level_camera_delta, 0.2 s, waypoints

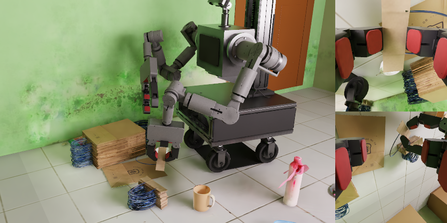R -99 646 1821, 7 81 -58, 38 -56 -73, 106. L -29 857 1618, -9 89 45, -99 -13 7, 18. Camera 994, 0 34 94, 100 0 0

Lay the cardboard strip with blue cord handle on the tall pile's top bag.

R500500500500500500500 L505495535511516511491
